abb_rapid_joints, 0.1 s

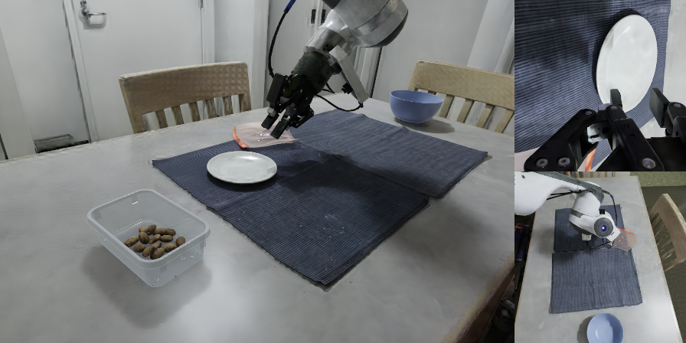R joints -41 52 39 -99 18 134 -25, 657 57 79, 3 68 -73, 3 73 68, 33. Camera 188 513 314, 66 -59 -46, -65 -76 5
MoveAbsJ [-41.3,51.6,39.4,-99.0,18.2,134.2,-24.7], vmax, fine, tool0;
g_MoveTo 33.4;

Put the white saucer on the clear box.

MoveAbsJ [-40.4,52.1,38.8,-100.6,18.5,138.1,-23.7], vmax, fine, tool0;
g_MoveTo 33.5;
